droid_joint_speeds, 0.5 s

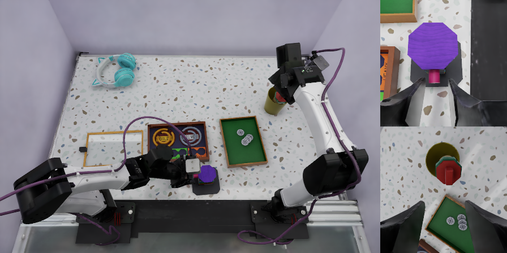R joints 8 87 89 -58 31 55, 371 -314 245, 54 -44 -72, -77 -60 -21, 60. L joints -60 70 22 16 21 14, 111 -1 76, 7 -87 -50, -100 -8 -1, 31. Camera -170 24 964, 48 -1 -88, 0 -100 1

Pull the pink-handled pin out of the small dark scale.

[0.00, 0.00, 0.00, 0.00, 0.00, 0.00, 0.31, 0.00, 0.00, 0.01, -0.02, 0.00, 0.00, 1.00]
